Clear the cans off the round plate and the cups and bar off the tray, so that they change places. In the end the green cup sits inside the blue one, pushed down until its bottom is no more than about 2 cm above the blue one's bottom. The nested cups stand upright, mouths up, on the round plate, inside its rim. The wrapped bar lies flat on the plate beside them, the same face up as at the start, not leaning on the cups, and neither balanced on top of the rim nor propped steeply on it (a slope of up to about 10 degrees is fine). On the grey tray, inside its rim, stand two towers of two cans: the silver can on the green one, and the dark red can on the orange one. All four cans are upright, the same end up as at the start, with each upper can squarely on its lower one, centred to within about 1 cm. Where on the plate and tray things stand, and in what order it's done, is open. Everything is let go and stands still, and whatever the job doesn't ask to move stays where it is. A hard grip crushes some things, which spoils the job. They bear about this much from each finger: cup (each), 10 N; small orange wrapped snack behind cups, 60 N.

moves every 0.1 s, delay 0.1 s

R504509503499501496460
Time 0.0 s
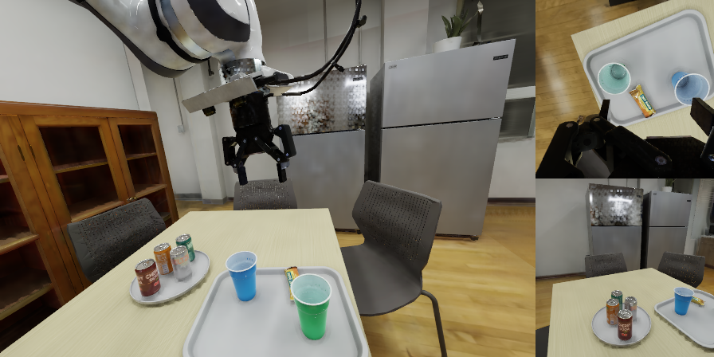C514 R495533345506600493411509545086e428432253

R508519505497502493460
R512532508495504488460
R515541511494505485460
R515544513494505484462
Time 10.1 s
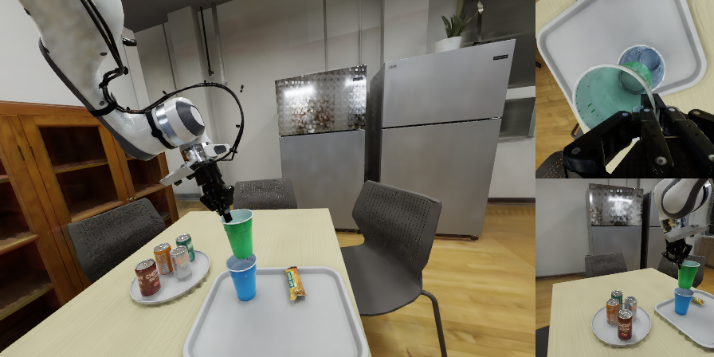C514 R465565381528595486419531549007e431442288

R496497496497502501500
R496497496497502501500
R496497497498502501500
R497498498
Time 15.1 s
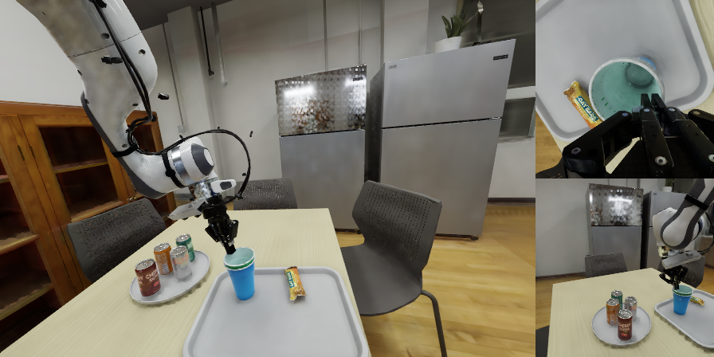C514 R464591380526595485419530550007e434451301

hold
hold
hold
hold
R500500500500500500516
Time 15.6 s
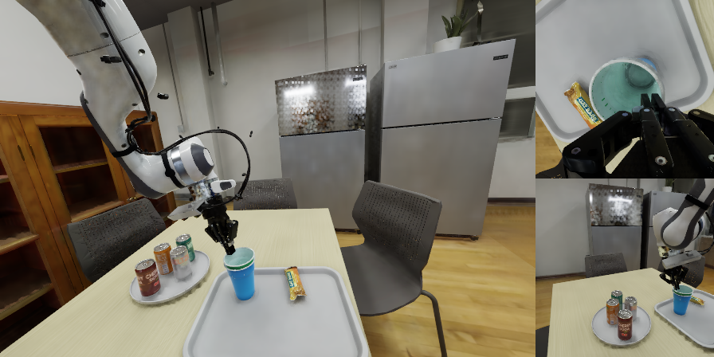C514 R464591380526595485419530550007e434451301

R500500500500500500516
R500500500500500500514
hold
hold
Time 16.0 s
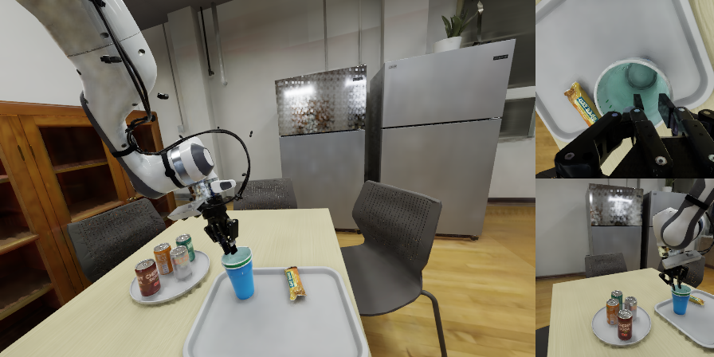C514 R464591380526595485419530550024e434451301

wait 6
R497490502
R494481503
R483478512500500502540
R470479519500499503540
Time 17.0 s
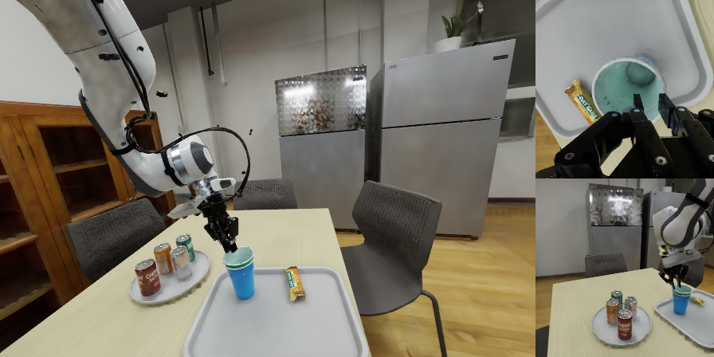C514 R464588381526596486419530550027e434450300

R466484521500499504540
R461491526500498505539
R460497528500498506530
R460500531500498507520
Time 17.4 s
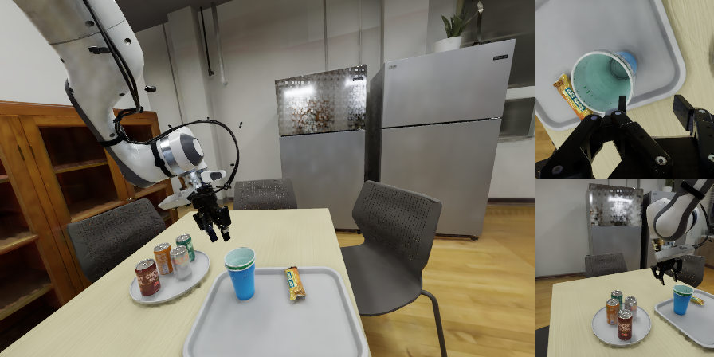C514 R455583387524597489417526549060e432449299

R459503533500498507511
R458506535500497507500
R458508536500497508500
R457509537500497508500
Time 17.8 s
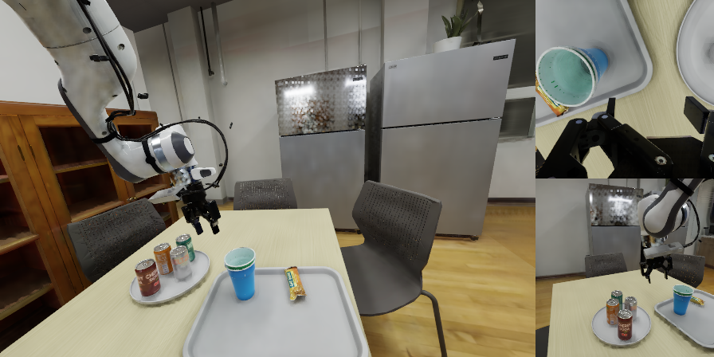C514 R442582395519598494415519548075e430451301

R458509538500497508500
R458509538499496508500
R457508538499496508500
R457508538499496508500
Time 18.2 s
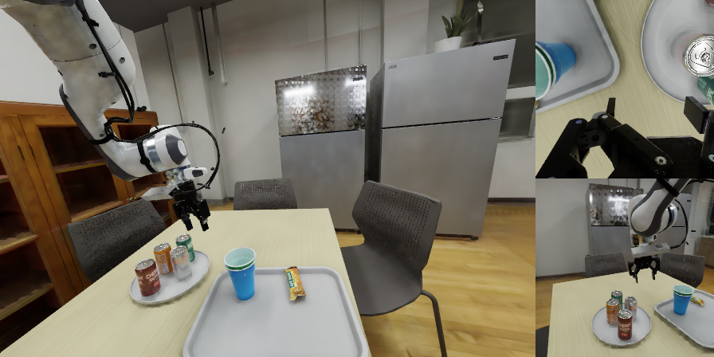C514 R430582404513599497412513546075e428454305

R457508538499497508500
R459509536499497508500
R462509533499497507500
R467509529499497507500
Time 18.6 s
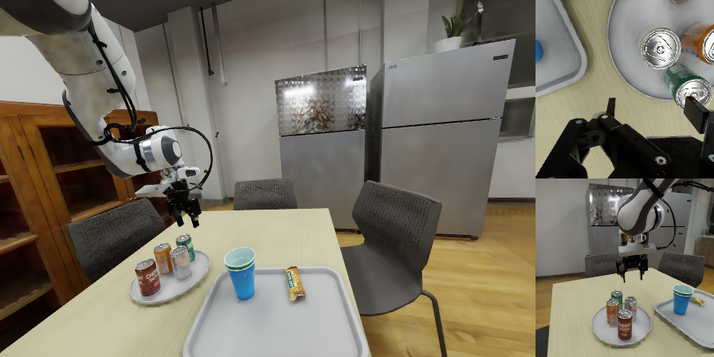C514 R420583412508600499411508544075e427458309

R472508525498497506500
R477508521498498506500
R481507519498498505500
R483507516498498504500
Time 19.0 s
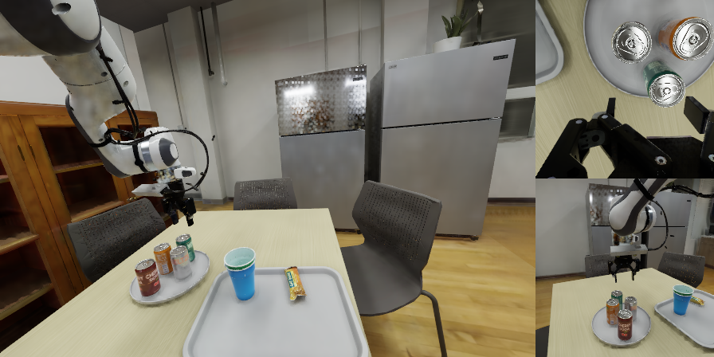C514 R413583417505600501410504543075e426461312

R484507514498498504500
R484507512498498504500
R484507512497498504500
R485506511497498504500
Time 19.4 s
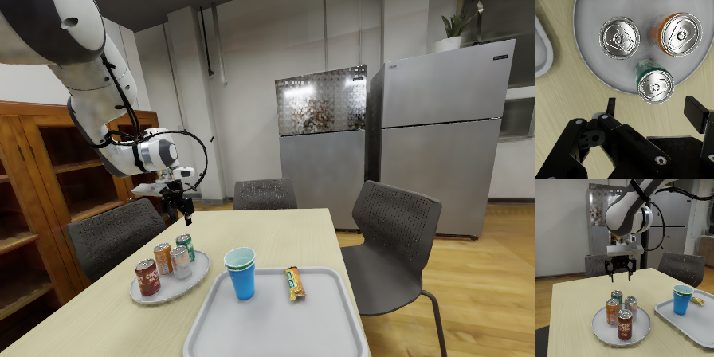C514 R410583420503600502409502542075e425463314

R486506511497499504500
R489506509498499504500
R491507507497499503500
R492507505497499503500
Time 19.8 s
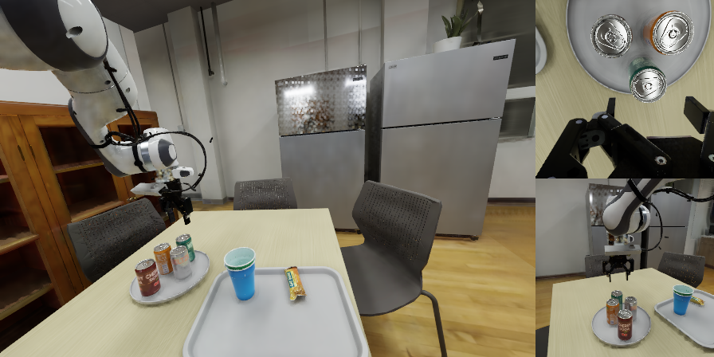C514 R408583422503600502409502542075e425464315

R493506505497499503500
R493506505497499503500
R493506505497499503500
R494505505498499502500
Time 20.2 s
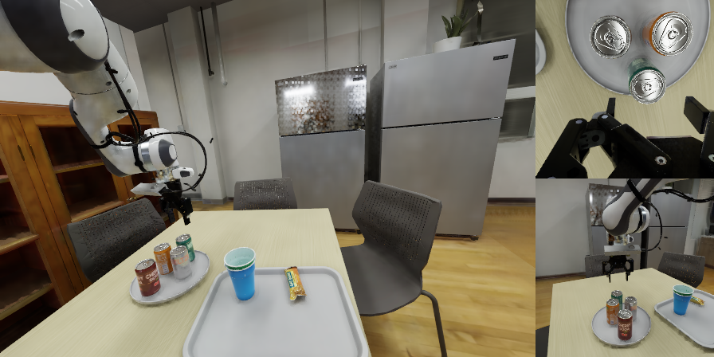C514 R408584422501600500409501542075e425465316

R495504505
R497502504
R499499502
R501498500
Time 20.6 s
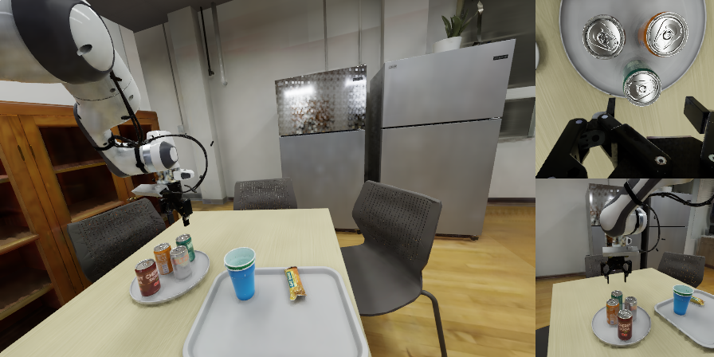C514 R406585423500600499409500541075e424467317

R501498499
R501498498
R501499498
R501499498
R501499498
R501499498
R501499498
R501499498
R501508498
R502516499
R502530500
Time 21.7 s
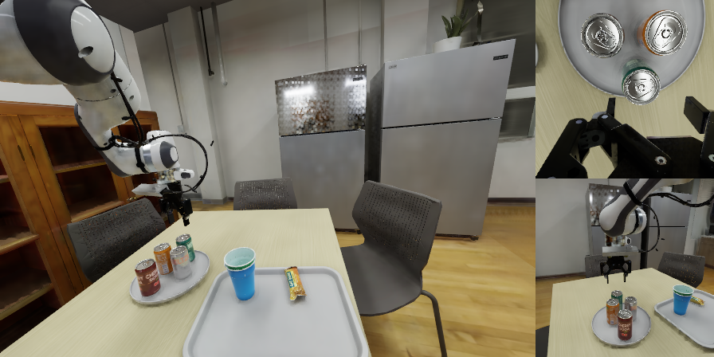C514 R406585423500600499409500541075e424468318

R502539502
R502539505
R502536508
R501531510503500500500
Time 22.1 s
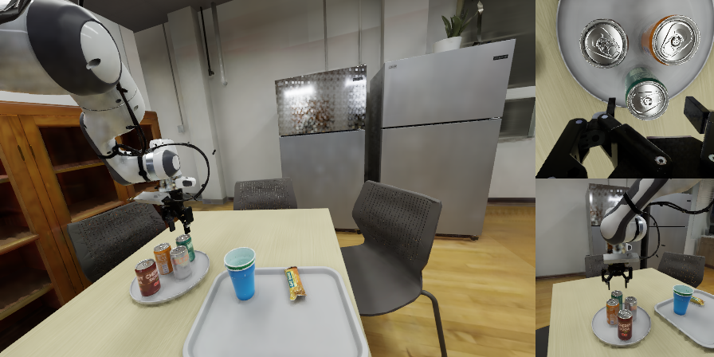C514 R407595421499600496409501541075e425472320

R501526511504499499500
R501522512504499499500
R501516512504499499500
R502514512504499499500
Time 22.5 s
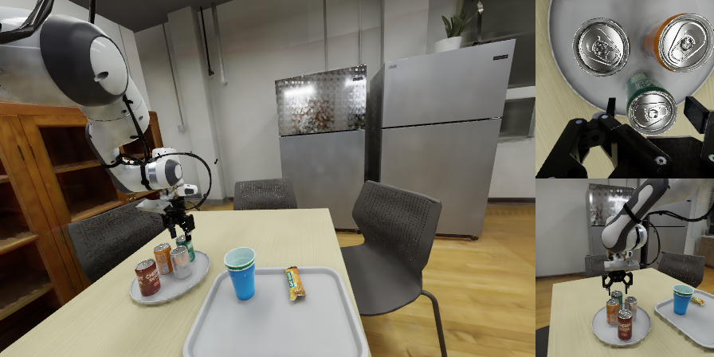C514 R406600420499600496409500542075e425474321

R502513513504499498500
R502514512504499498500
R502516512504499498500
R502516511503499498500
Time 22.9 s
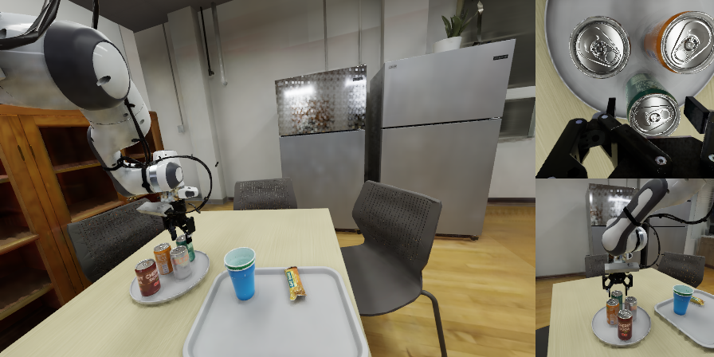C514 R406603421499600497409500542075e425476322

R502515511503499498500
R502512512504499498500
R502509512504499498500
R502507512504499498500
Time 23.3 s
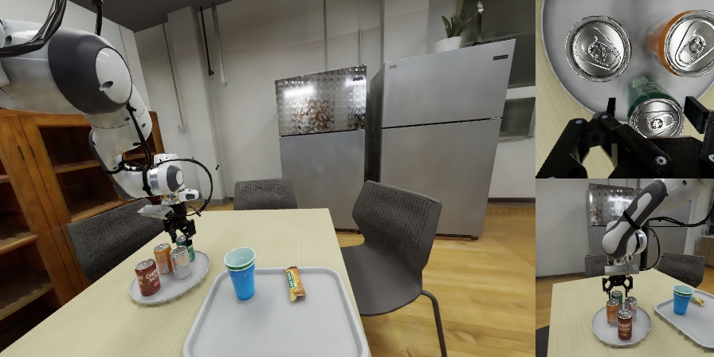C514 R406605420498600496409500542075e425477323

R502506511504499498500
R502506511504499498460
R502506509503499498460
R501505506502500499460
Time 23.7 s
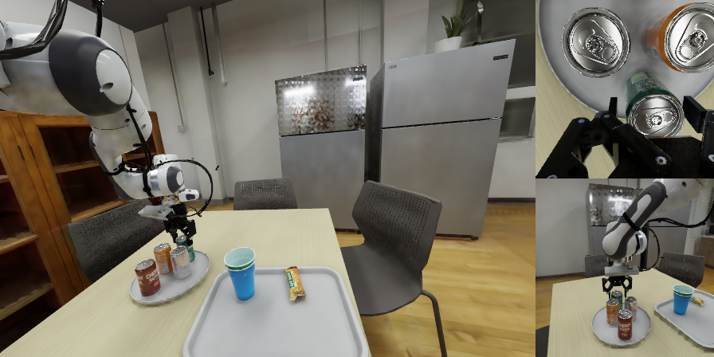C514 R407605422499600499409500541067e424477323

R500503504501500499460
R501502503500501500460
R501502503500501500460
R501502502500501500460
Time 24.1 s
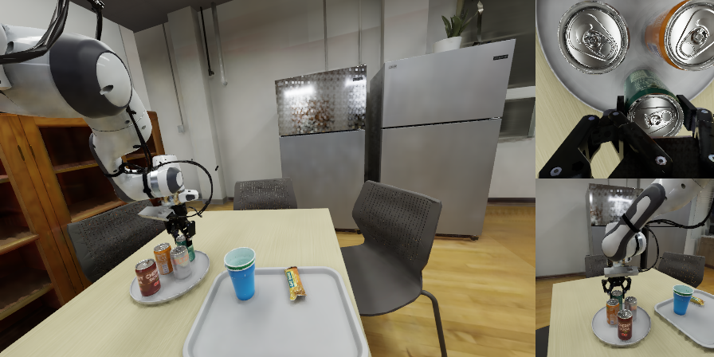C514 R407606423500600499408500540058e424478323

R501502501
R501502500
R501502500
R501502500
R501502500
R501502500
R501502500
R501502500
R501502500
R501502499
R501502499
R501502499
R501502499
R501502499
R501502499
R501502499
R501502499
R501491499
R501479499
R501456499
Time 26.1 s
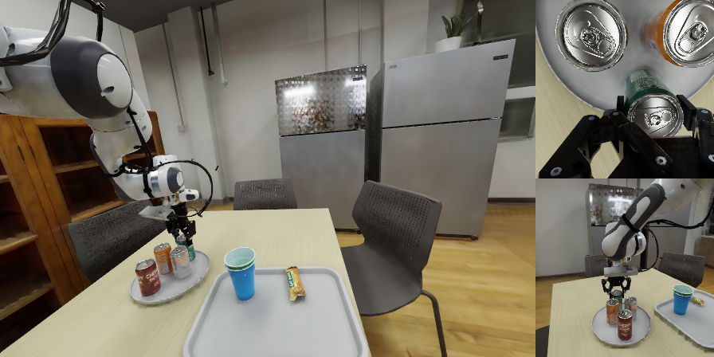C514 R407606424500600500409500541058e424478323

R500434497
R502414488
R500425483
R500421474497500501490
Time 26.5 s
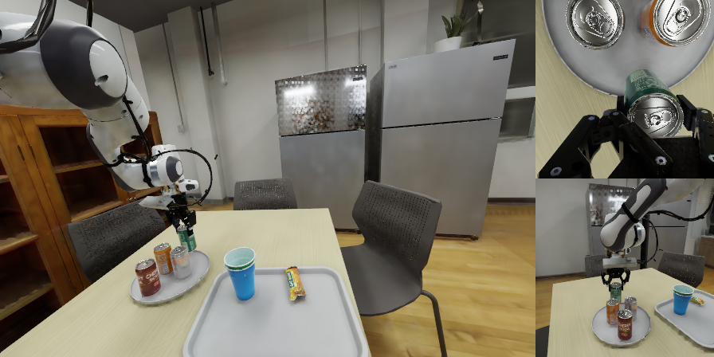C514 R408594427502600502409500541058e424474321

R504429455496500502490
R509432438496500503490
R507447441496499503490
R509463435496498503490
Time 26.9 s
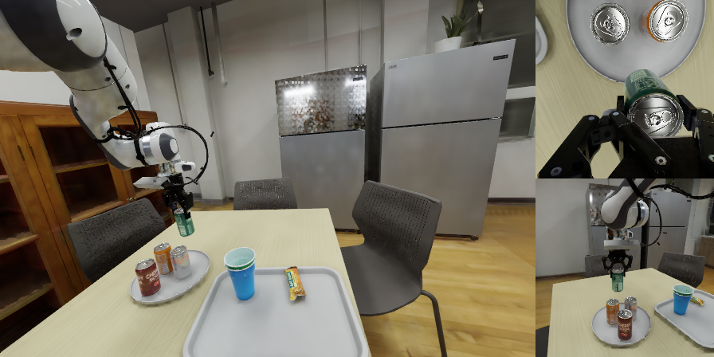C514 R411575423502600503409501542058e425462313

R509477431496498503490
R510486427496498503490
R507488438497498503490
R509491439498498503490
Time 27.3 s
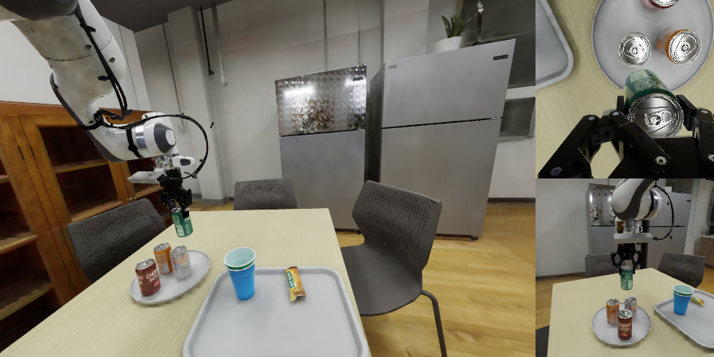C514 R415573410502600499409502542058e426453305

R510493439499498503490
R512496436500498503490
R509495443500498503490
R512495443
